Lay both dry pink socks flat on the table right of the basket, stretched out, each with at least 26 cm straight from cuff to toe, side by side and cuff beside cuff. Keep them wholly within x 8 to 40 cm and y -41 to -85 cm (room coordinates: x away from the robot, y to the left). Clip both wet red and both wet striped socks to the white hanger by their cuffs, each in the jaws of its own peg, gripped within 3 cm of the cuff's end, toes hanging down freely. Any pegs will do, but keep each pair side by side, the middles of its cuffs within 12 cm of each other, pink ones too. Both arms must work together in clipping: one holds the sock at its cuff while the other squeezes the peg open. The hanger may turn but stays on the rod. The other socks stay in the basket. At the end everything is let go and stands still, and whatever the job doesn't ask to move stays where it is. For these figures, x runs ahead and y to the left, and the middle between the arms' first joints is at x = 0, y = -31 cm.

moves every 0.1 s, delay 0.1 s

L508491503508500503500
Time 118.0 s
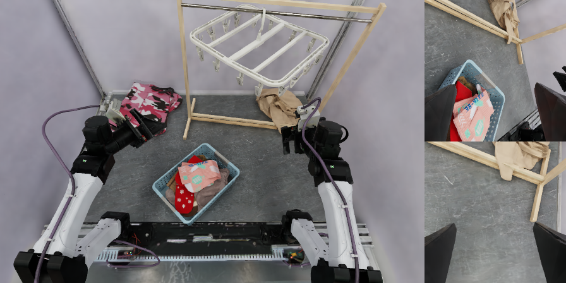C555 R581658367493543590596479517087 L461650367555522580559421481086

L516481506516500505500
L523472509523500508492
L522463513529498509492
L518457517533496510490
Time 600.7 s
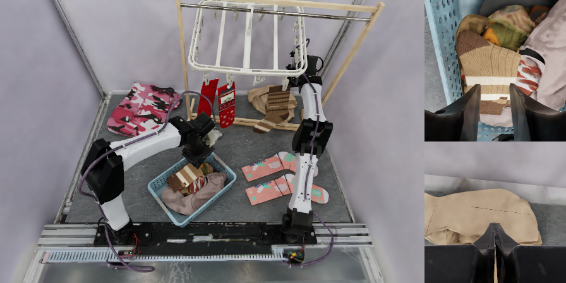C555 R598680467489550586599499514000 L492695357522596520570499428031

R486509508501498502500
R487510508501498502500
R490511506
R495511505
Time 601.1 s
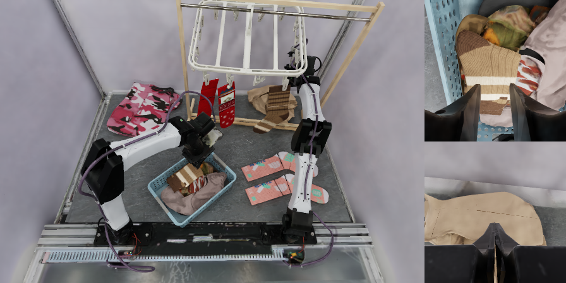C555 R594681469487549586599500515000 L492695357522596520570499428031

R500505502
R503496501
R503490500
R503490500
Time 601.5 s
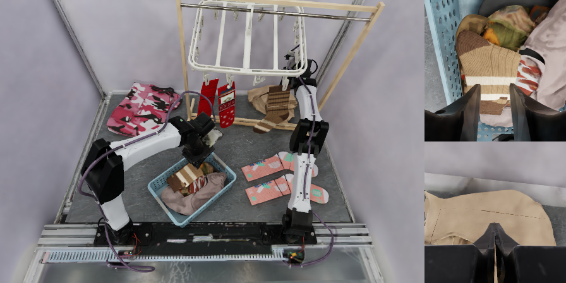C555 R593685470486550585599502516000 L492695357522596520570499428031

R503491500
R503492499
R503497499
R503500498
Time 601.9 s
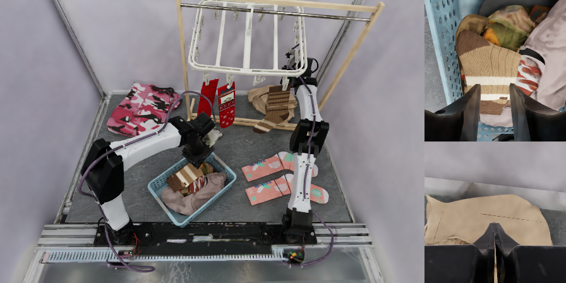C555 R593682470486548586599501516000 L492695357522596520570499428031

R502501498
R502501498
R501501498
R501501498
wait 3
R500498499
R500496499
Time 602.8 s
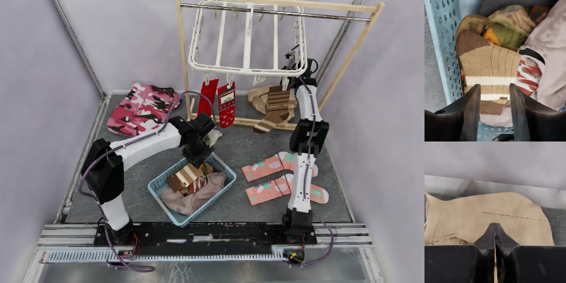C555 R593684470486549586599501516000 L492695357522596520570499428031

R500495499
R500495499
R500495500
R500494500
R500495500
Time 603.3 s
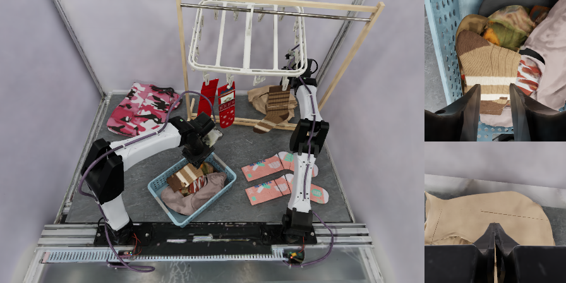C555 R593684470486550586599501516000 L492695357522596520570499428031

R500495500
R501498501
R502502502
R502505502
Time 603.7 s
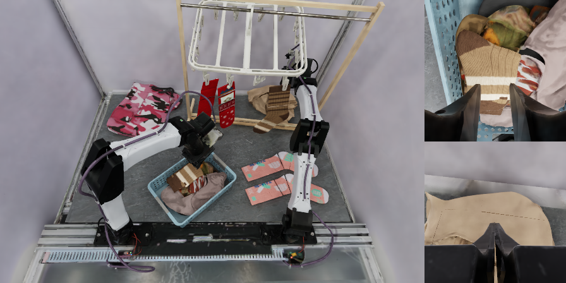C555 R593683470486549586599501516000 L492695357522596520570499428031

R503507503
R504510504
R504511504
R505514505
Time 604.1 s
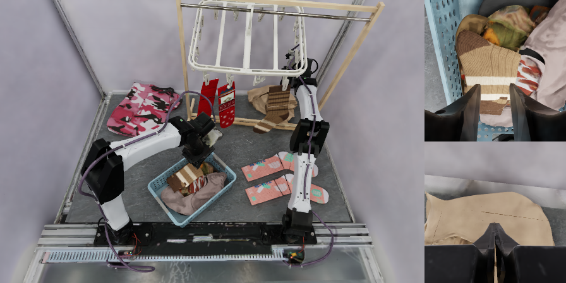C555 R593683470486549586599501516000 L492695357522596520570499428031

R506517505
R506516505
R505519505
R505523505
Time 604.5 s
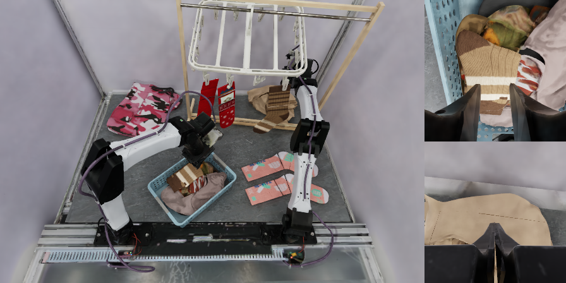C555 R594684470486548587599501515000 L492695357522596520570499428031

R504525505
R504523504
R504523505
R504526504
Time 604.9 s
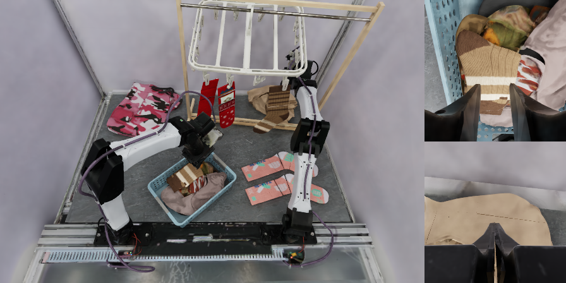C555 R595686471486548587599501515000 L492695357522596520570499428031

R504524504
R504522504
R504521504
R503522503
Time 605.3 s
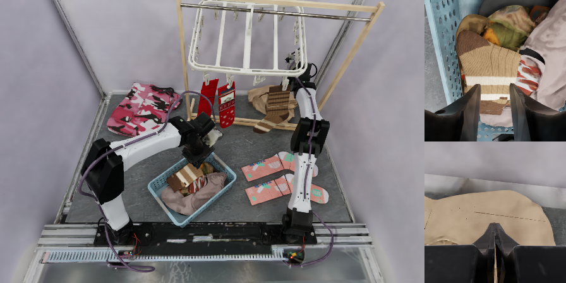C555 R595690471486549586599502515000 L492695357522596520570499428031

R503520503
R503518503
R503515503
R503515503
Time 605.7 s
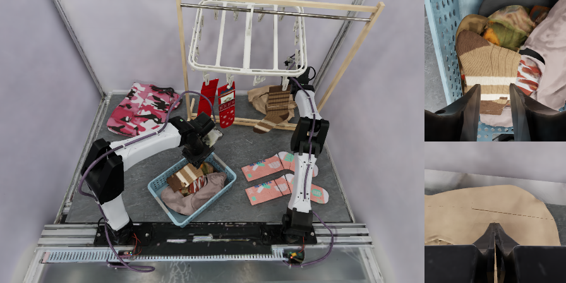C555 R595694471486550586599502515000 L492695357522596520570499428031

R503514503
R503513502
R503511503
R503512502
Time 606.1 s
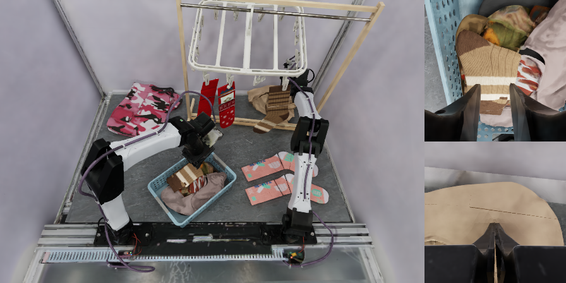C555 R595697471486549586599502515000 L492695357522596520570499428031

R503514502
R503516501
R503517500
R502520500
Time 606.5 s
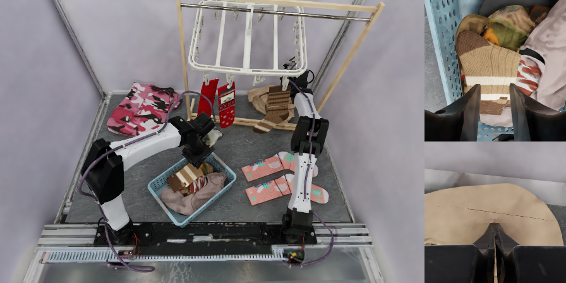C555 R595697472486548587599502515000 L492695357522596520570499428031

R502523499
R502524499
R502526498
R502529498496499499500
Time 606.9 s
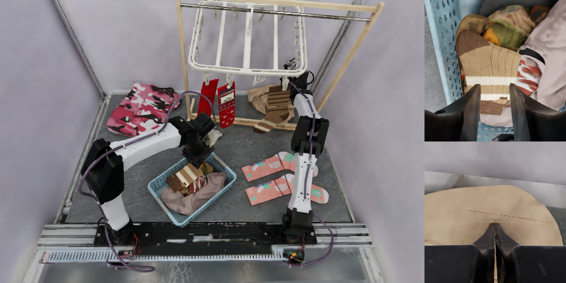C555 R595698472486546588599501515000 L492695357522596520570499428031

R501530497496499499500
R501533497495499500500
R501535497495500500500
R500500500500500500500
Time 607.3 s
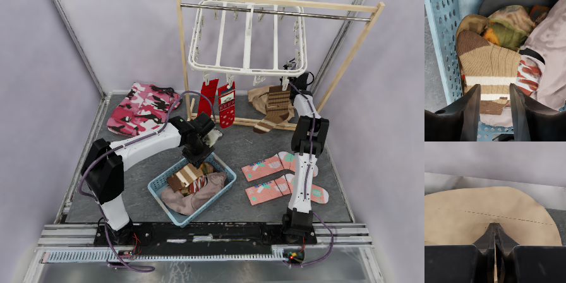C555 R596698472486545588599501516000 L492695357522596520570499428031

hold
hold
R500502499
R500505498
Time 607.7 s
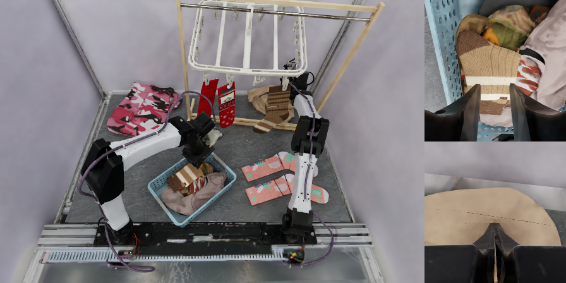C555 R596697473486544589599500516000 L492695357522596520570499428031

R500508497
R500508498
R500508498
R500508499
R500509499
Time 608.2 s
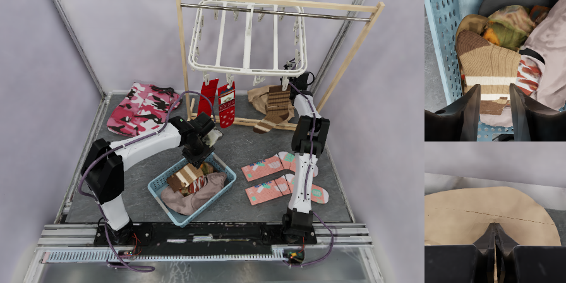C555 R596697472486544589599500516000 L492695357522596520570499428031

R501509499
R501509499
R500508499
R500507499
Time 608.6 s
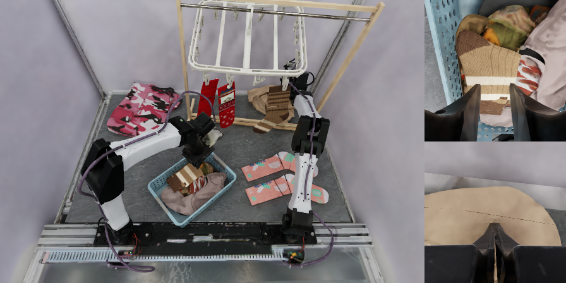C555 R596697472486544589599500516000 L492695357522596520570499428031

R500507499
R500507499
R500506499
R500506499
R500506499
R500506499
R500506499
R500505499
R500505499
R500505499
R500505499
R500505499
R500505499
R500505499
R500505499
R500504499
R500504500
R504504496
R507505493
R509505489
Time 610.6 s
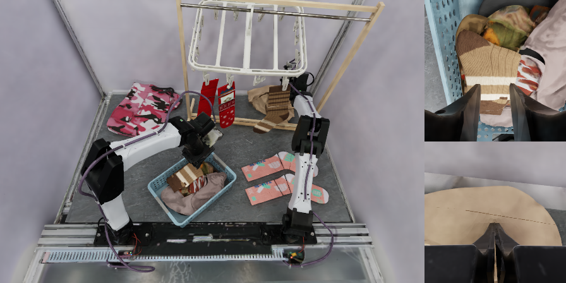C555 R596698472486543589599500516000 L492695357522596520570499428031

R512505486
R514505484
R514505484497500500500
R511505488497500500500
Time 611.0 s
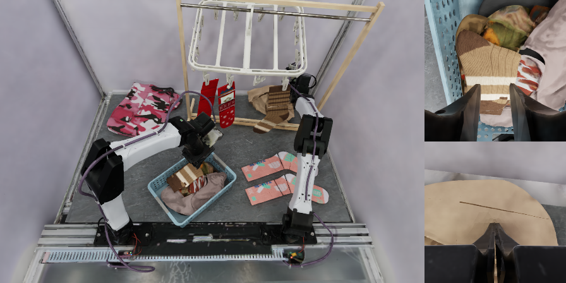C555 R598698469486542590599500515000 L492695357522596520570499428031

R509503489
R507502490
R507501489
R509500488
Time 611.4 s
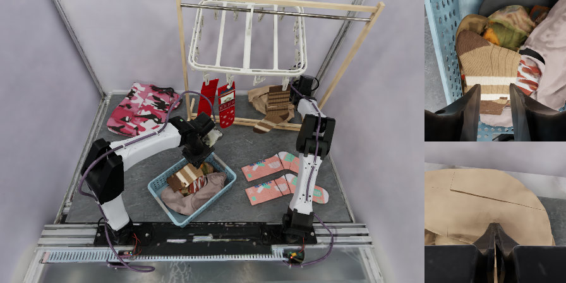C555 R600699467486543589599500516000 L492695357522596520570499428031

R510500488
R511500488
R511500490
R509499493
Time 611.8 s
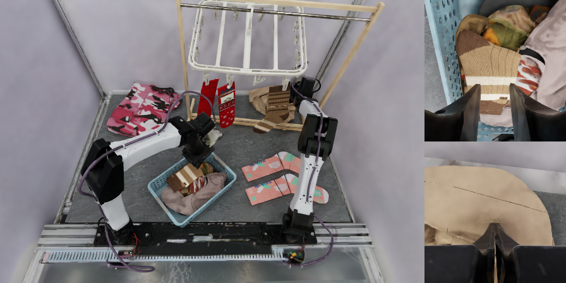C555 R601700464485543589599501517000 L492695357522596520570499428031

R508499495
R507499496
R506498496
R506498496
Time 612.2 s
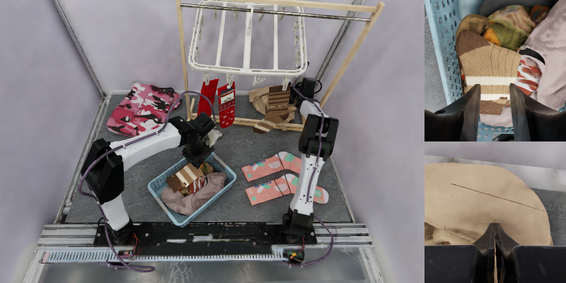C555 R602700464485543589599501517000 L492695357522596520570499428031

R505498496
R505498497
R503497498
R502497499
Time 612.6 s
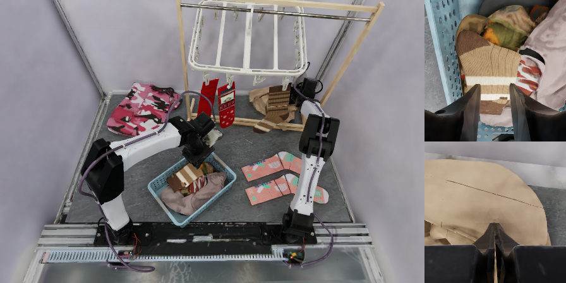C555 R603700463485545588599501516000 L492695357522596520570499428031

R500497501
R499496502
R499495503
R499495503
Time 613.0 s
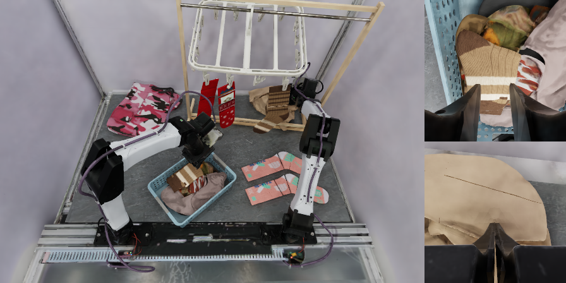C555 R603701462485546588599501516000 L492695357522596520570499428031

R499494503
R499494503
R499494503
R499494503
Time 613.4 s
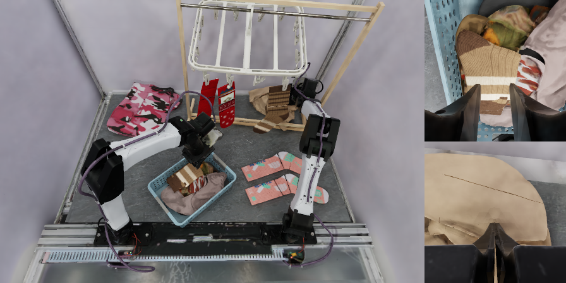C555 R603701462485546588599501516000 L492695357522596520570499428031

R499495503
R499494503
R499495503
R500495503
R500495503
R500495503
R500495503
R501495502
R501496502
R500496502
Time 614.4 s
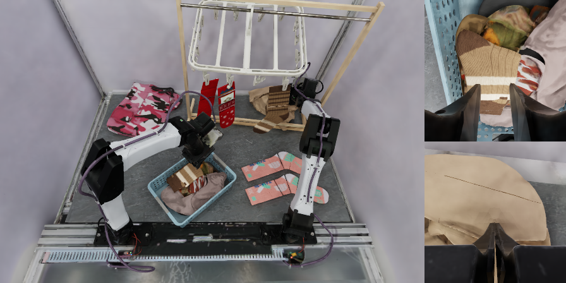C555 R603701462486545588599501516000 L492695357522596520570499428031

R500497501
R500498501
hold
hold
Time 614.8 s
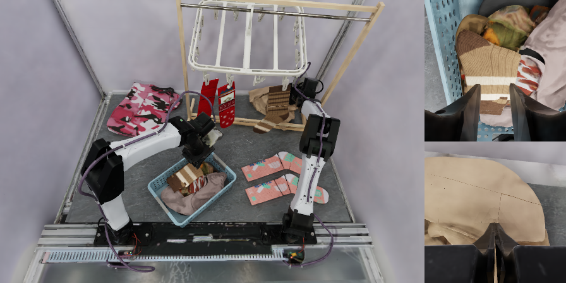C555 R603700463486545588599500515000 L492695357522596520570499428031

hold
hold
R500488500499500500500
R500477500497500500500
R498467501496500500500
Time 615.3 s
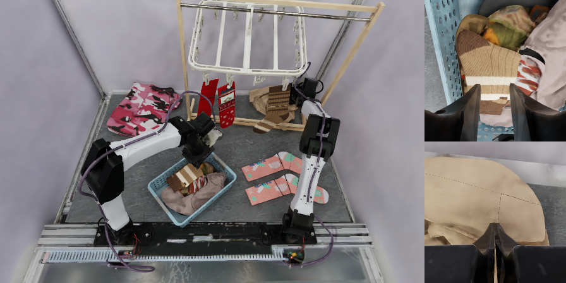C555 R604699463486545588599500515000 L492695357522596520570499428031

R497462501495500500500
R489480502494499501500
R482503501491499501500
R477524502489499502500
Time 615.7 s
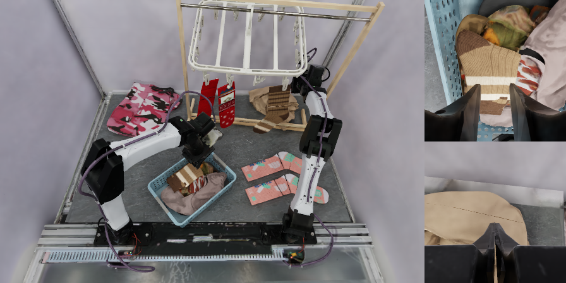C555 R605681466488540591599497514000 L492695357522596520570499428031

R474538503488499502500
R476545503488499503500
R480547502488499503500
R485541502490500502500
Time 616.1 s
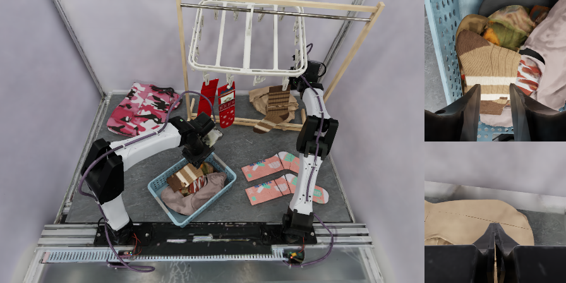C555 R599683468487543589599498515000 L492695357522596520570499428031

R486534503492500502500
R485531503493500502500
R484530503493499502500
R485531502492499502500
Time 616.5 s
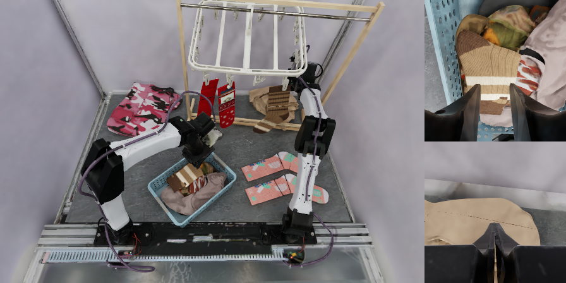C555 R598684469488543589599498514000 L492695357522596520570499428031

R488531501492499502500
R490532499492499502500
R491532498492499502500
R491531498492499502500
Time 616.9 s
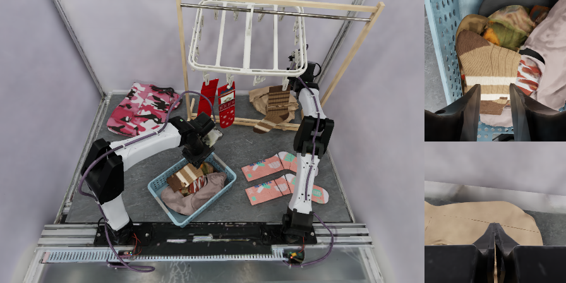C555 R597684470488543589599498515000 L492695357522596520570499428031

R491532498492499502500
R491529498493499502500
R493522498494499501500
R495509498
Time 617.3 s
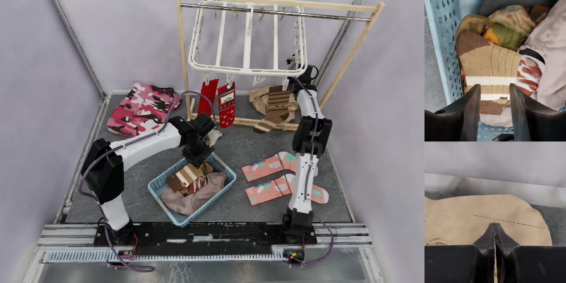C555 R595692470486549586599501515000 L492695357522596520570499428031

R499498499
R502492501
R502491502
R502491502
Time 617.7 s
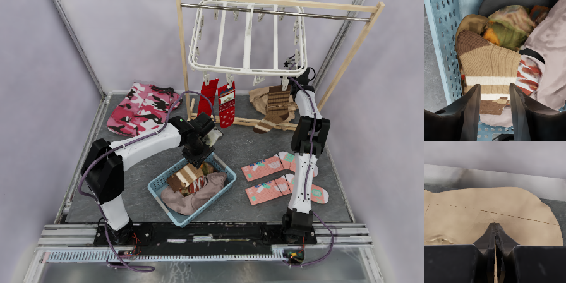C555 R594693469486550585599502516000 L492695357522596520570499428031

R502494501
R502497500
R502498500
R502498500
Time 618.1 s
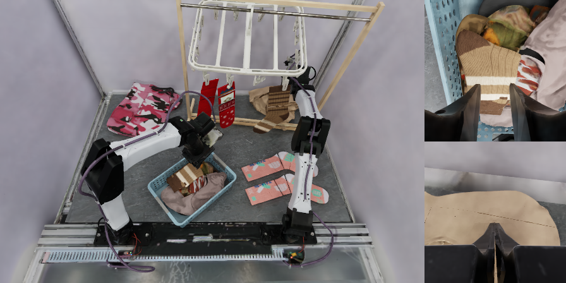C555 R595692470486550586599501516000 L492695357522596520570499428031

R502498500
R502498500
R502498500
hold
R502499500
R501499500
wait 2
R501502500
R501505500
R501506500
R500509500
R500512500
R499513499
R500512500
R500511500
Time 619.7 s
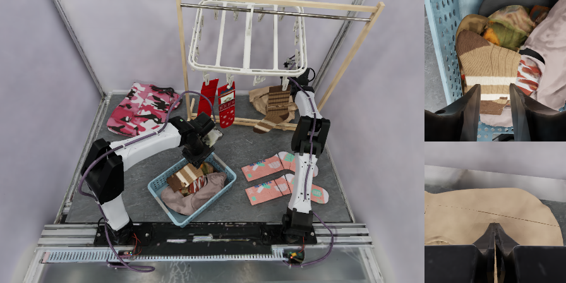C555 R594696469486551585599502516000 L492695357522596520570499428031

R500508500
R500509500
R500511499
R500500500
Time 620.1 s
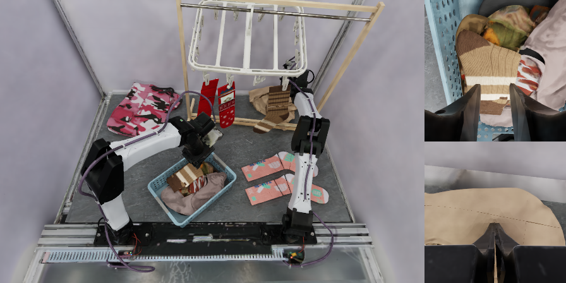C555 R595697470486549586599501516000 L492695357522596520570499428031

R500500500500500500500
hold
hold
R500505499
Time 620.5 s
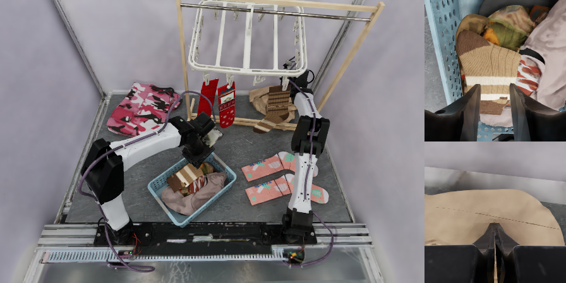C555 R595696470486548586599501516000 L492695357522596520570499428031

R500508498
R500510497
R500513497
R499515495
R499515494
R499515494
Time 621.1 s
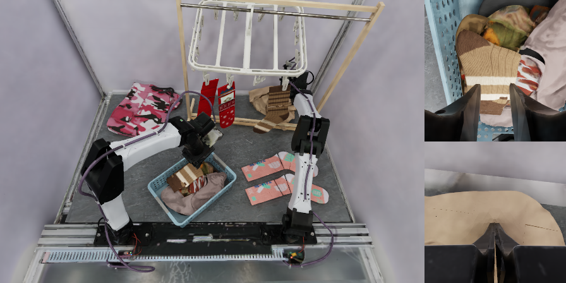C555 R595697471486546588599500516000 L492695357522596520570499428031

R499514493497500500500
R499514493496500500500
R499514493496500500500
R500514493496500500500
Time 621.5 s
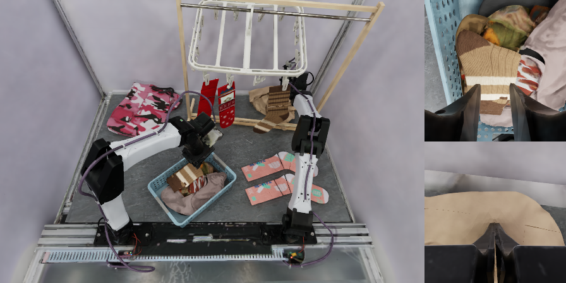C555 R595697471486545588599500516000 L492695357522596520570499428031

R500514493496500500500
R499513493495500501500
R499513494495500501500
R499513494495500501500
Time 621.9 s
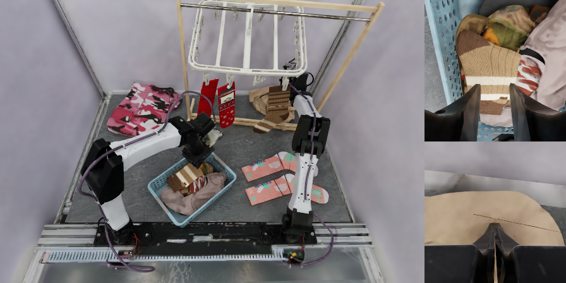C555 R595697471486544589599499516000 L492695357522596520570499428031

R499513494495500501500
R499513494495500501500
R499512495495500501500
R499512495495500500500
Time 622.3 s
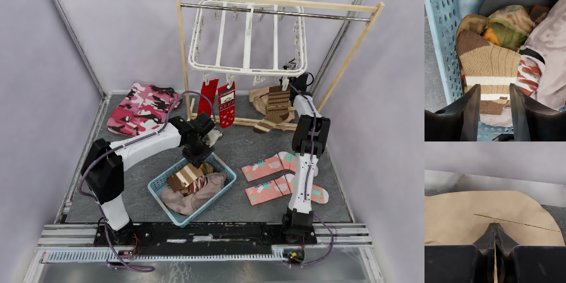C555 R595697471486545588599500515000 L492695357522596520570499428031

R499511496496499500500
R501511494496500500500
R505511491496500500500
R506511488496500500500
R507512488497499500500
R509511489
R509511490
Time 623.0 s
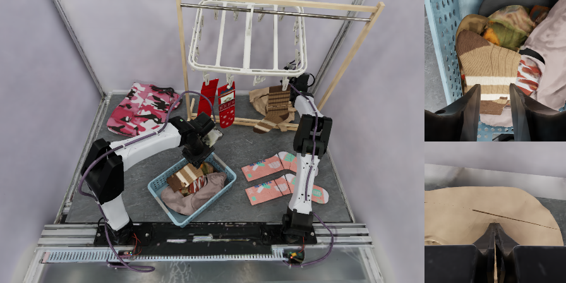C555 R596698468486546588599500515000 L492695357522596520570499428031

R510511491
R510510491
R509509491
R508508492
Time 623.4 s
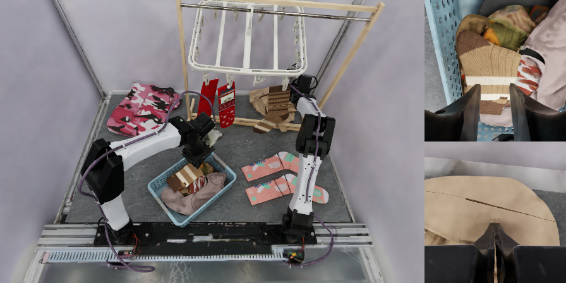C555 R598699464486547587599501515000 L492695357522596520570499428031

R507508493
R507507494
R507507494
R506506495
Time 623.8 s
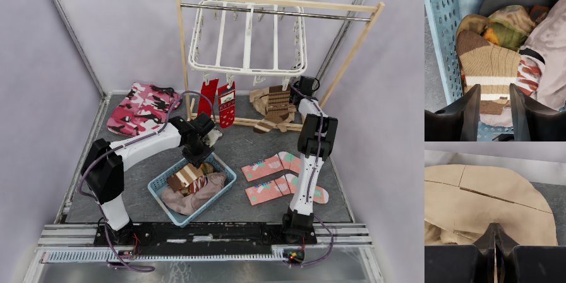C555 R599700462486548587599501515000 L492695357522596520570499428031

R505505497
R505505498
R505505499
R505505499
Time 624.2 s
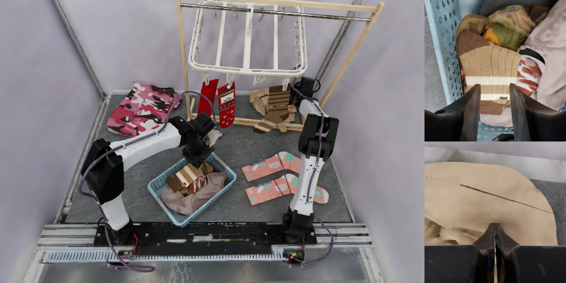C555 R599700461485547587599501516000 L492695357522596520570499428031

R505505499
R505505500
R505505500
R505504500
R505505500
R505504500
